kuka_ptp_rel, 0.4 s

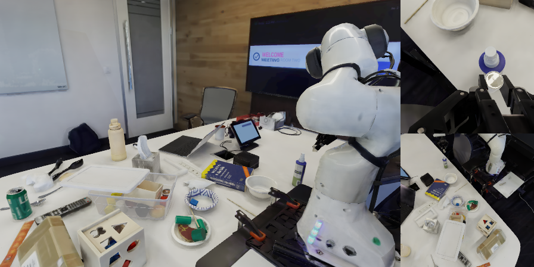R joints -55 55 -31 -79 48 92 41, 239 -557 225, 34 53 -78, 66 -72 -20, 23. Camera -97 557 635, 69 -65 -33, -68 -74 3

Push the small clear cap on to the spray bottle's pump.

PTP_REL {A1 0.30, A2 0.05, A3 -0.27, A4 0.10, A5 0.04, A6 -0.19, A7 0.04}
GRIP(0.2)
